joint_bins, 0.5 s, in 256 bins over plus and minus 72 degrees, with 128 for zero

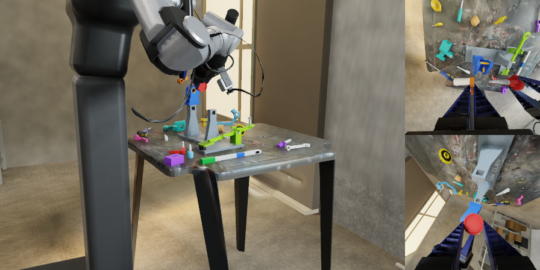R joints -22 -35 28 -118 -68 63 23, 303 30 211, 15 74 -65, -91 -16 -38, 41. L joints -61 68 -54 -129 80 84 -5, 278 151 231, 4 -10 -99, 34 -93 11, 9. Camera -218 -1180 325, 39 90 -22, 92 -40 0

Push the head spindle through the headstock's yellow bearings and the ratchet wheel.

129 128 128 128 128 128 128 0 138 142 136 145 142 117 133 0
